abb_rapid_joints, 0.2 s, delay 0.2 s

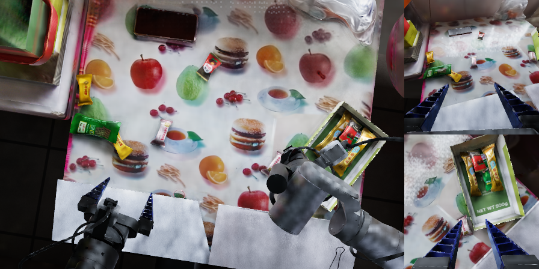R joints -51 -32 55 -101 -34 100 21, 368 -140 92, 25 -24 -94, -70 -71 -1, 52. L joints 47 30 -3 -140 21 28 89, 253 260 139, 79 -16 -59, -20 -98 0, 103. Camera 363 105 1084, 4 1 -100, 15 -99 0
T_ROB_R: MoveAbsJ [-50.9,-32.4,54.9,-101.4,-34.4,100.3,21.0], vmax, fine, tool0;
T_ROB_R: g_MoveTo 52.3;
T_ROB_L: MoveAbsJ [46.7,30.3,-3.5,-140.2,21.5,27.8,89.3], vmax, fine, tool0;
T_ROB_L: g_MoveTo 103.4;

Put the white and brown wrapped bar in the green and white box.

T_ROB_R: MoveAbsJ [-52.6,-24.7,56.3,-95.2,-33.6,101.7,26.4], vmax, fine, tool0;
T_ROB_R: g_MoveTo 52.4;
